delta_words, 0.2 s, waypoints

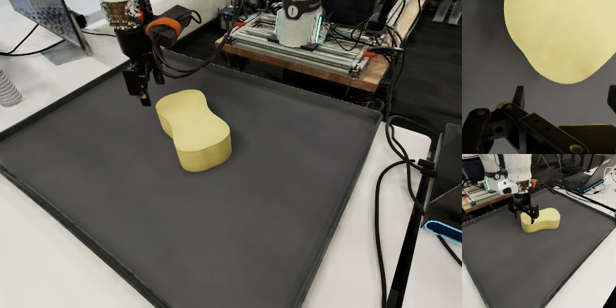R -207 362 547, 1 100 0, -16 0 -99, 89. Camera 452, -4 73 68, 100 6 0

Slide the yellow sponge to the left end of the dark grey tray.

R right 1 down 28 near 4 tipaway 0
